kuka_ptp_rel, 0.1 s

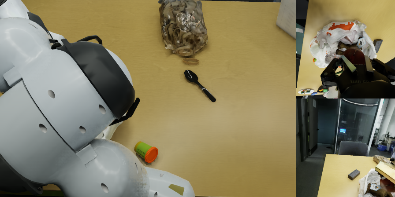R joints -9 -27 49 -146 4 135 91, 378 251 171, 26 -14 -95, 81 57 14, 61. Camera -393 -77 967, 68 7 -73, 9 -100 0

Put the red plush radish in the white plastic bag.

PTP_REL {A1 -2.37, A2 2.29, A3 2.44, A4 -0.28, A5 -2.16, A6 2.20, A7 2.11}
GRIP(21.8)
